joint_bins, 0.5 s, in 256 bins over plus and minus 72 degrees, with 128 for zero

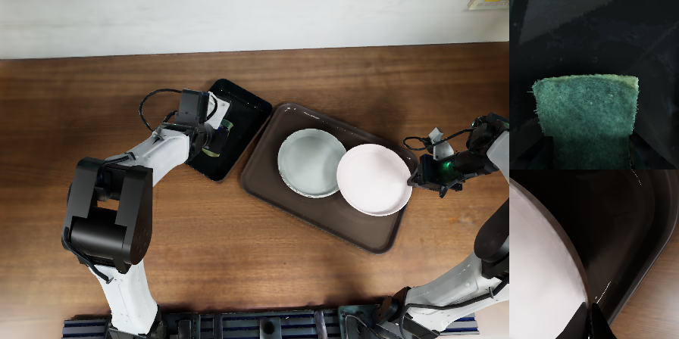R joints -30 111 73 -58 -18 -22, 306 -364 47, 7 32 -95, -13 -94 -32, 3. L joints -14 119 73 -12 6 12, 471 115 23, 47 -23 -85, -44 -90 1, 41. Camera 70 26 790, 36 -1 -93, -4 -100 0

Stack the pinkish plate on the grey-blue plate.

128 126 130 124 128 128 0 128 128 128 128 128 128 169
